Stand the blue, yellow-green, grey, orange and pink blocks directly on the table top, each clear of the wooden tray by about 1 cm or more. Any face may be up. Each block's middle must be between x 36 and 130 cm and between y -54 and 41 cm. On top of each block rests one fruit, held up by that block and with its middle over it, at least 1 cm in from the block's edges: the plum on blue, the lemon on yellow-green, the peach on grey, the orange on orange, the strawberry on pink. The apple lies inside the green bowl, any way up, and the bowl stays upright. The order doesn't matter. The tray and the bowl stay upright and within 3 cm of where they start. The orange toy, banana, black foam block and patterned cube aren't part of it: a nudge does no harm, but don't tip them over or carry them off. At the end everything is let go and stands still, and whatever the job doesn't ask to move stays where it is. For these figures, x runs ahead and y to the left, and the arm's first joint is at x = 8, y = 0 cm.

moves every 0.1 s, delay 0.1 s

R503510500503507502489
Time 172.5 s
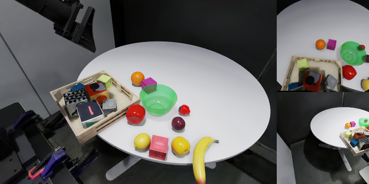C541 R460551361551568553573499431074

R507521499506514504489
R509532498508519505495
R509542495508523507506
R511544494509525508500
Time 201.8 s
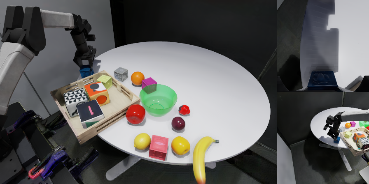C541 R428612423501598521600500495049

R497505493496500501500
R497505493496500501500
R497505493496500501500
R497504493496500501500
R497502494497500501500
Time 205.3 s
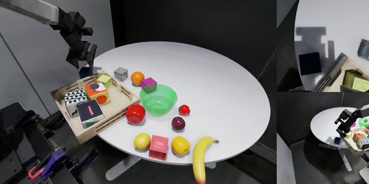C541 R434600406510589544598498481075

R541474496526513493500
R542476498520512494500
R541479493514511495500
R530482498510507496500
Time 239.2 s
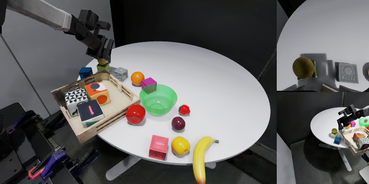C541 R457595416530572563588505452070

R512490450501513509500
R513488450501513509500
R513488450502514509500
R512489451502515509500
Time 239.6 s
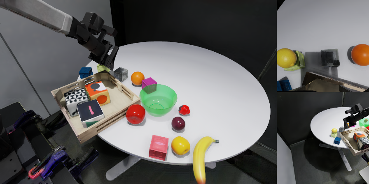C541 R462595404532575559581511442070

R510491449501515509500
R509493449501515510500
R509493449501516510500
R508494448502516510500
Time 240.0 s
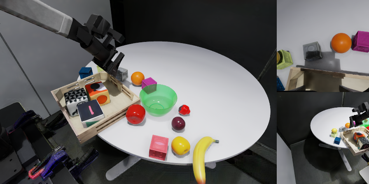C541 R469595389536577553568517429070

R507494448502517509500
R506494449502517509500
R506494451503517509500
R507494453504517508500
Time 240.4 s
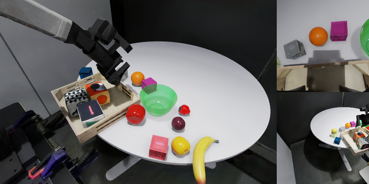C541 R475595375539580546553522418070

R508493453505518507500
R509491455505518506500
R510490456506518505500
R511489457506517504500
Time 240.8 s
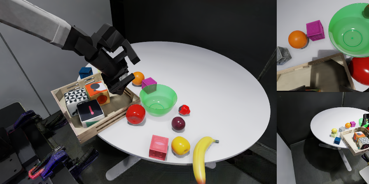C541 R481594364542580542538526411070

R511491457505516503500
R512492458503515502500
R511496462502513502500
R509499467502511502500
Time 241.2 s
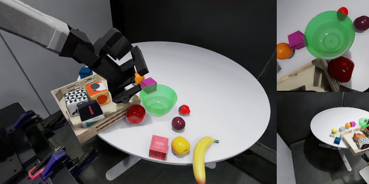C541 R489593351548580536522529407070

R507500473502509502500
R503506483501506503500
R500511491501504504500
R498514496500502505500
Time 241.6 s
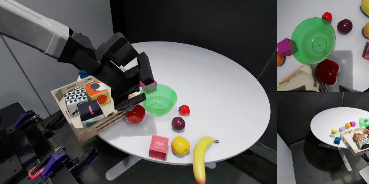C541 R492594344550581532514529405070

R499514498500502505500
R501509498501502503500
R503505499501502502500
R505503499
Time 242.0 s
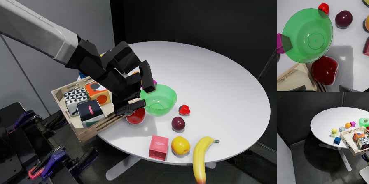C541 R491599343546584530512528405070

R506503499502502501500
R505502499
R505499499
R505496499502502499500
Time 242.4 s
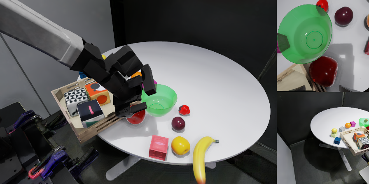C541 R492602343544585530511527405070

R505494499502502499500
R505494499502502499500
R504495499
R501497499
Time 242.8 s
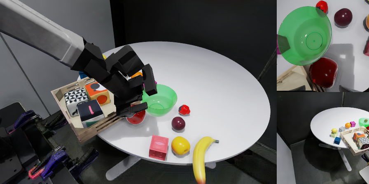C541 R493601343544585530510528405070

R500498500
R500498501
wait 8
R502505503500504501500
R504511506500508502500
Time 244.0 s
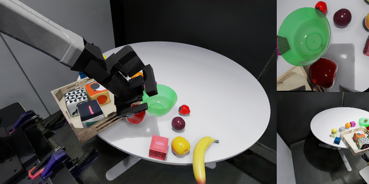C541 R493601343544584530509529405070

R507517507500509503500
R510522506498508503500
R509521505497505503500
R508519505497503502500
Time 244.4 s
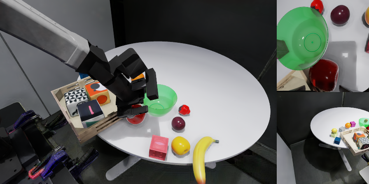C541 R494604345543586529502531405070

R509515504497502501500
R508515504497501501500
R506516503497501501500
R504516502497500501500
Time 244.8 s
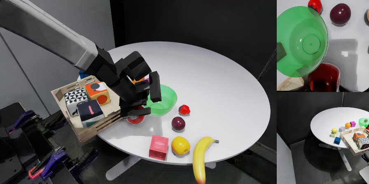C541 R496607346542587528499531405070

R504517502497500501500
R505516503497500501500
R505513503
R504511502
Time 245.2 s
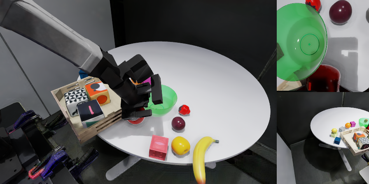C541 R497609346540588527499530405070

R502509502
R502509502
R502509501
R502509501
R501508501
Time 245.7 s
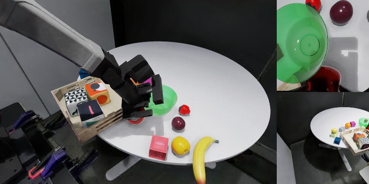C541 R497610347540588527499530404070

R501505500
R502502499
R502501499
R501501499
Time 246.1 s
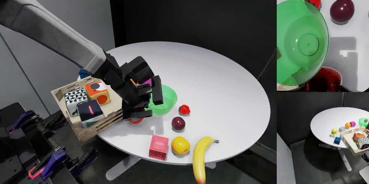C541 R497611347540588526499528404070

hold
hold
R500501499500500500495
R500501499500500500495
R500501499500500500489
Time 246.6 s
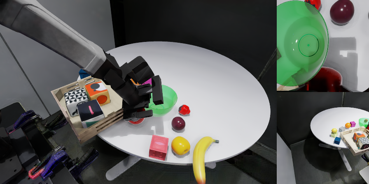C541 R498611347541588525499528404069

R499501499500500500489
R499501499500500500489
R499501499500500500489
R498501500500500501495
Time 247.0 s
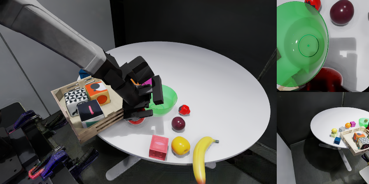C541 R498611347541588525499528404065

R498501500500500501495
R498501500500500501495
R498501500500500501505
R495487498501500498500
R493473496502500495500
R490460494502501493500
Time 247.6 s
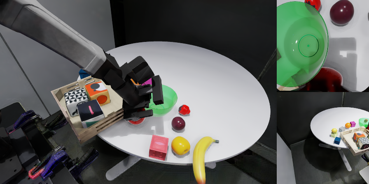C541 R498611347541588525499528404065

R488447494502501492500
R492439495500501493500
R490441494498502497500
R491447495496503501500
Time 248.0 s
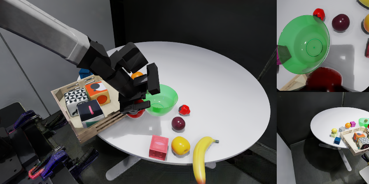C541 R497599346548584526501530404065

R495447499495503502500
R503450506494502503500
R509453510494502504500
R515467513493502506500
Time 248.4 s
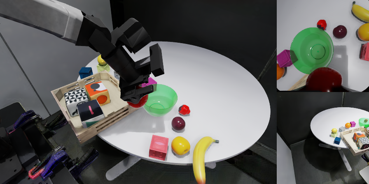C541 R500584347550583522499526404065

R516488512490502511500
R512508510488502515500
R510514509487502516500
R509515509488502515500
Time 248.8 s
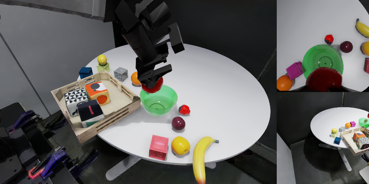C541 R514579355548586516497520402065

R510514509488502513500
R506520506489502512500
R500528503490501512500
R491537498490501513500
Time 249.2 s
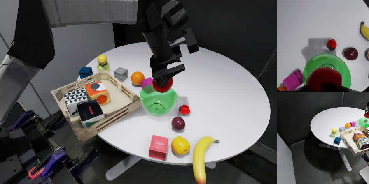C541 R523583361544589510495513401065

R489540496492501513500
R488539496493501512500
R491533497495500509500
R492522498496500507500
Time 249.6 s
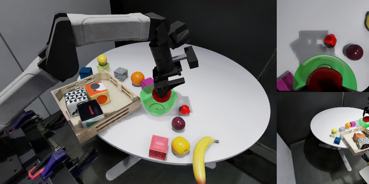C541 R523597361535594503494506400065

R492516498497500505500
R493512499498500504500
R492511499498500504500
R492514499497500505500
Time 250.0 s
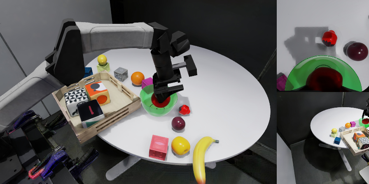C541 R523603360532595502494504400065

R492516498497500505500
R492516499497500505500
R491511498498500504500
R492507499498500504500
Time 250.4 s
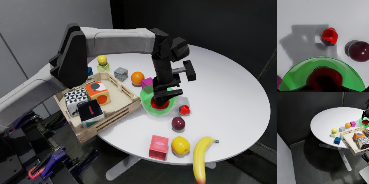C541 R522608360529596500493502400065

R493507499498500503500
R493506499498500503500
R493504499499500503500
R493503500
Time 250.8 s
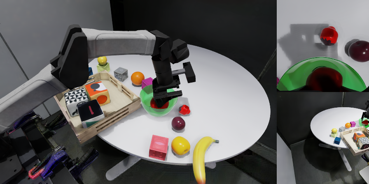C541 R522609360528596500493502400065

R493503500
R493503500499500503500
R493503500
R494503500
R494502500
R494502499
R496499499
R499496500
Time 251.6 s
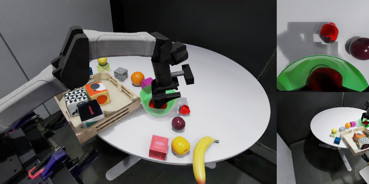C541 R520611360526597499493500400065

R500495500
R501496501
R501496501
R502496501
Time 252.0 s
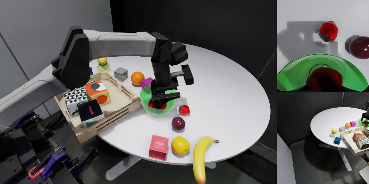C541 R520611360525597498493500400065

R502496501
R502496501
R502496501
R502496501
R502496501
R502496501
R502497501
R501498501
hold
